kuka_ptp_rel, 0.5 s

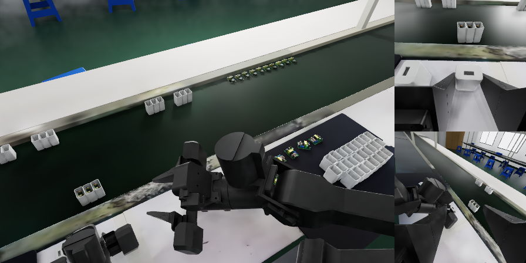R joints 37 51 34 -3 -15 -18, 233 34 268, 56 75 -34, 83 -52 21, 58. L joints -4 100 12 51 -3 -3, 327 190 36, 81 1 -59, 2 -100 1, 34. Camera -14 82 689, 61 -33 -72, -48 -88 0

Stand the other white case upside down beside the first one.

R: GRIP(57.9)
L: PTP_REL {A1 -0.10, A2 0.77, A3 -0.23, A4 1.13, A5 -0.23, A6 -0.01}
L: GRIP(55.9)
